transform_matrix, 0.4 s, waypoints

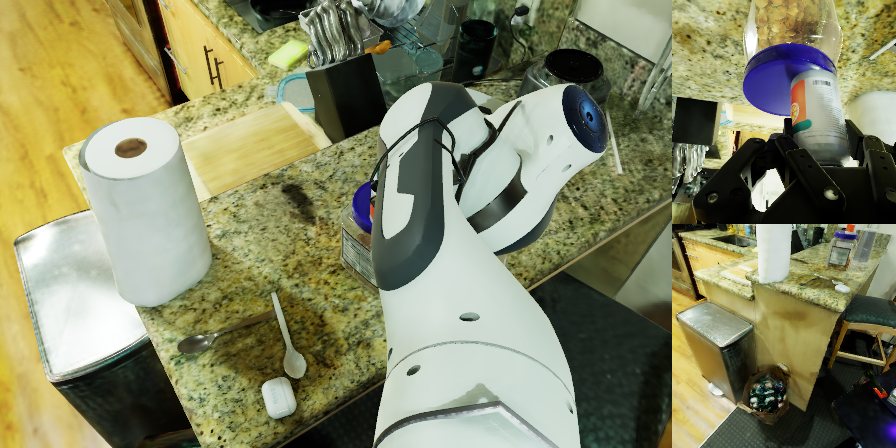R 698 -119 231, 48 43 -76, -66 75 0, 51. Camera 150 -5 825, 64 -4 -77, -7 -100 0
matrix: -0.570 -0.665 0.483 0.698 -0.510 0.747 0.426 -0.119 -0.644 -0.003 -0.765 0.231; gripper: 0.051

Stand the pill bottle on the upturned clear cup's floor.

matrix: -0.577 -0.656 0.487 0.695 -0.502 0.755 0.422 -0.127 -0.644 0.000 -0.765 0.250; gripper: 0.011
